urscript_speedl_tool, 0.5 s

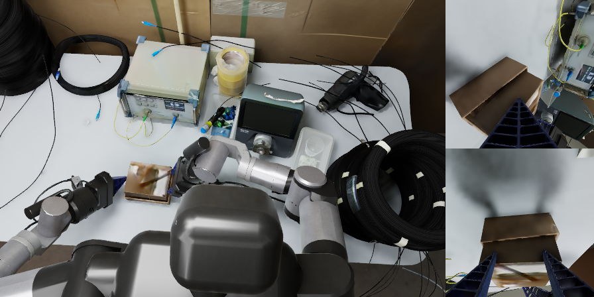R -173 1145 314, -46 89 -1, -12 -7 -99, 64. L -328 1135 326, 44 64 63, 14 -74 66, 0. Camera 1224, 0 93 36, 100 0 0

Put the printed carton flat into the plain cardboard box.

speedl(in_tool([0.005, 0.004, 0.016, 0.06, 0.06, -0.03]), a=5) # right
rq_move(98) # right
speedl(in_tool([0.008, -0.023, 0.011, -0.10, -0.04, -0.02]), a=5) # left
rq_move(255) # left
